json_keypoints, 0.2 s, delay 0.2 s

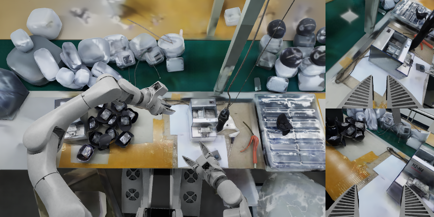R 357 -142 121, 67 39 -63, 65 -72 25, 97. L 531 -26 211, 17 -56 -81, -82 -54 20, 29. Camera 73 -6 1263, 40 2 -92, 5 -100 0
{"right": {"points": [276.7, -188.3, 196.4, 319.6, -99.6, 106.6, 395.2, -183.4, 135.5]}, "left": {"points": [510.6, 40.6, 309.1, 511.0, -39.3, 216.3, 551.1, -12.8, 206.6]}}

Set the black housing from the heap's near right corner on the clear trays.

{"right": {"points": [281.1, -134.9, 190.2, 317.1, -42.5, 100.8, 400.0, -119.6, 131.3]}, "left": {"points": [510.7, 40.5, 309.2, 510.5, -40.0, 216.6, 552.0, -12.4, 206.5]}}
